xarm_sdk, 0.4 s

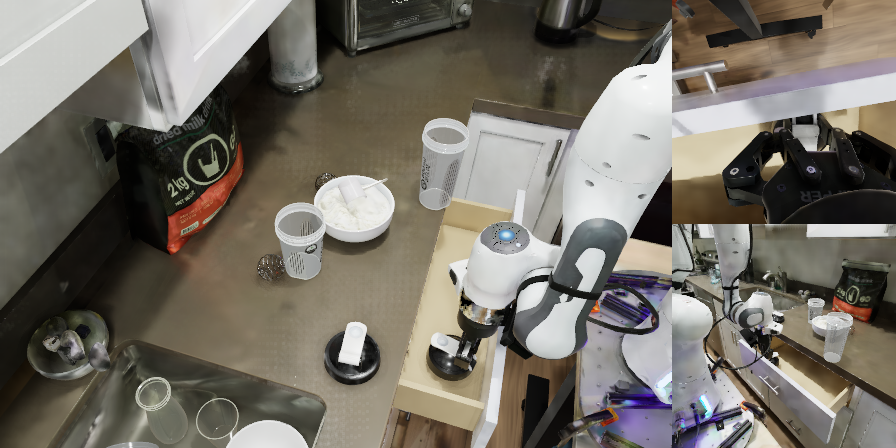R 342 88 -113, 0 0 -100, 15 99 0, 44. Camera 402 688 836, 23 -65 -72, -94 -33 0
arm.set_servo_cartesian([342.3, 87.9, -112.7, 179.9, -0.1, 171.3])
arm.set_gripper_position(422)

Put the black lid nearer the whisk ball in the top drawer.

arm.set_servo_cartesian([347.7, 85.4, -129.3, 179.9, 0.1, 170.3])
arm.set_gripper_position(35)
